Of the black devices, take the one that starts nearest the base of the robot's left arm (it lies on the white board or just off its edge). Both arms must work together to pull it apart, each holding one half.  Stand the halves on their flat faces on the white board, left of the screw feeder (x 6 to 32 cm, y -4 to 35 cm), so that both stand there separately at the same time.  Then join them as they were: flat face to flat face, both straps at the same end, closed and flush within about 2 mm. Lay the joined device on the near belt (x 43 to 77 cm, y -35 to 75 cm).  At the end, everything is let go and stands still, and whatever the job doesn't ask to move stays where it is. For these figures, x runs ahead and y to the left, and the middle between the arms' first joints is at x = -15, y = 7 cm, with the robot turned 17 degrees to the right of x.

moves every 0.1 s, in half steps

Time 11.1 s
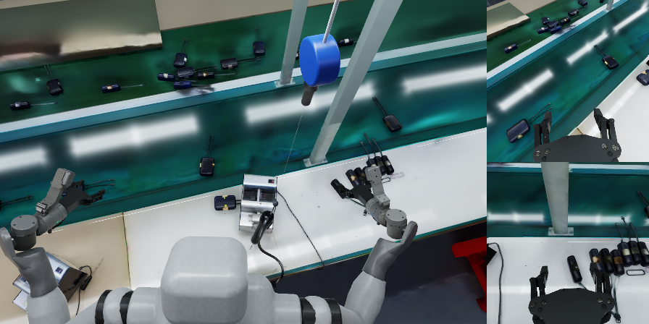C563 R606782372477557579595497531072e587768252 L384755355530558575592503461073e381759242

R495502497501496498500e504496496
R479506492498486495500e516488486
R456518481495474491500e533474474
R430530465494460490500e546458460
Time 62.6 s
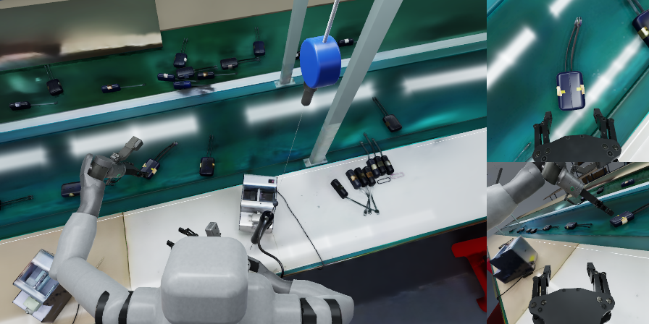C563 R444790323412507546544545578063e577773262 L402810397524588542586501449072e381750291

hold
hold
hold
hold
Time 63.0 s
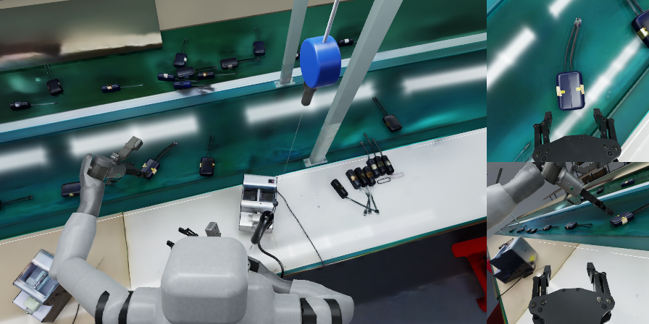C563 R444790323412507546544545578063e577773262 L403810397524588542586501449072e381750291

hold
hold
hold
hold
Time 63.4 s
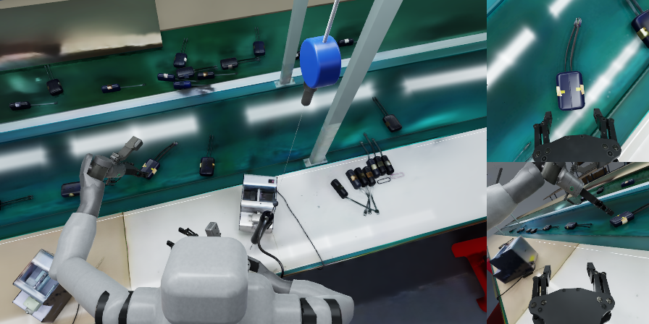C563 R444790323412507546544545578063e577773262 L403810397524588542586501449072e381750291

done
